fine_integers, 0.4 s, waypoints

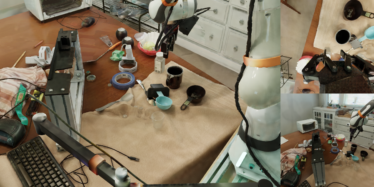R 528 -280 140, 1 0 -100, -20 98 0, 61. Camera -118 763 948, 46 -60 -65, -79 -61 0
52774,-28035,13982,-3183,31146,-8,6115

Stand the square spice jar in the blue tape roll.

58264,-29578,13385,-2840,31362,7,6151
